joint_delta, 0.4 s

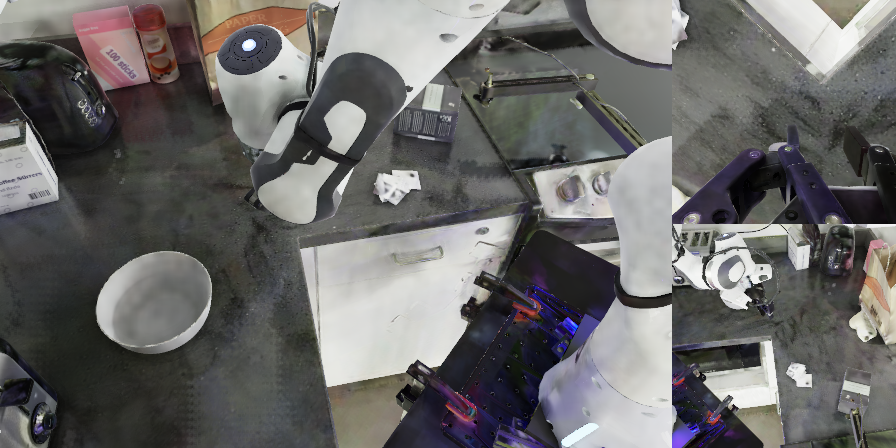R joints 57 20 -51 -139 -6 159 14, 531 4 118, 16 -27 -95, 4 96 -27, 40. Camera 115 420 715, 40 -52 -75, -80 -61 0

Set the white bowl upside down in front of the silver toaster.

R535473527483468514477501
